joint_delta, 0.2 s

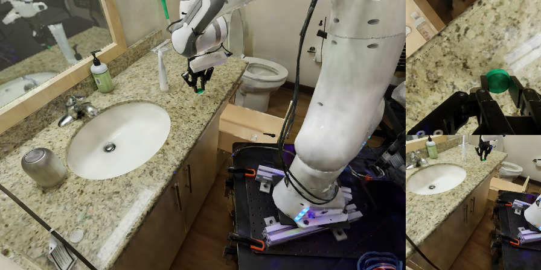R joints -43 13 -8 -127 -2 139 9, 432 335 55, 3 -5 -100, -50 86 -6, 31. Camera -356 276 608, 68 4 -73, 6 -100 0

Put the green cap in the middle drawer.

R426485454467458487644469
